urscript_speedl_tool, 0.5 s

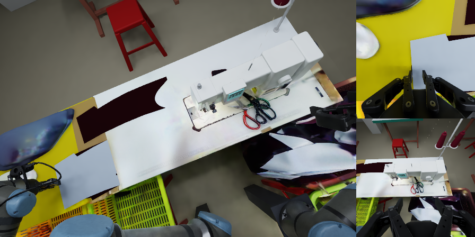R 300 450 132, -18 88 44, 93 1 36, 88. L -696 832 -109, 4 100 0, 93 -4 37, 34. Camera 880, -12 97 23, 99 13 0

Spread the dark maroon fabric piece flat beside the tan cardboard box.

speedl(in_tool([0.000, 0.000, 0.000, 0.00, 0.00, 0.00]), a=5) # right
rq_move(0) # right
speedl(in_tool([-0.010, -0.006, 0.004, 0.00, 0.00, 0.00]), a=5) # left
rq_move(156) # left
